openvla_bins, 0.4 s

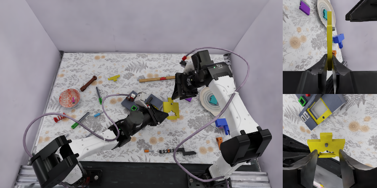R 165 10 770, -44 22 87, 90 5 44, 41. L 108 92 776, 75 -44 50, 47 -18 -87, 8. Camera 909, 0 -46 -89

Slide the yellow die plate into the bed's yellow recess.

132 138 123 141 128 95 111 132 121 131 169 116 153 0
